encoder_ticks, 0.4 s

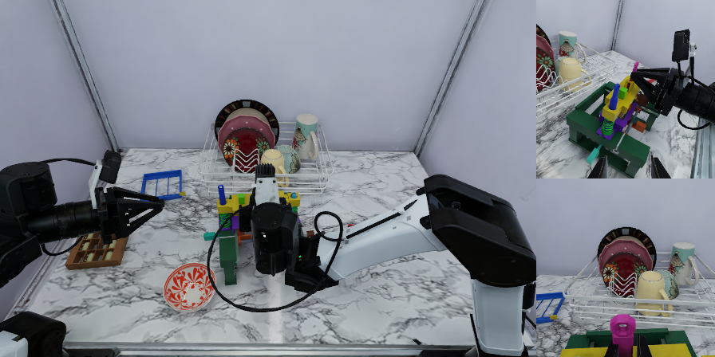R joints 73 116 67 46 66 5, 287 20 219, 99 13 -1, 13 -99 -6, 12. L joints -16 36 28 -8 44 -5, 201 220 258, 48 -86 -19, -82 -51 25, 33. Camera -186 11 652, 77 -1 -64, 0 -100 2
2877,3372,2814,2575,2797,2110,12,1865,2456,2361,1962,2552,1996,33

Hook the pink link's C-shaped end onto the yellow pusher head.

2881,3383,2830,2575,2795,1964,0,1865,2456,2361,1962,2552,1996,33
